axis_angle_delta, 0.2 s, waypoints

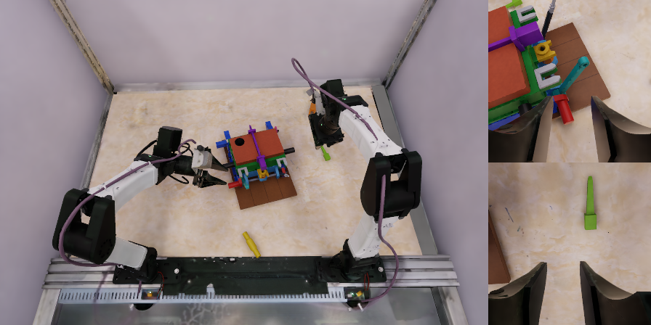R 378 -251 119, 35 4 -94, 19 -98 3, 33. L 253 68 143, -6 -96 -27, -99 9 -12, 39. Camera -159 -17 945, 49 3 -87, 0 -100 -3

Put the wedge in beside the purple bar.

right position: 0.6 -2.0 -2.0; rotation: -0.01 0.95 0.30 7.6; gripper: 3.3
left position: 0.0 0.0 0.0; gripper: 4.0
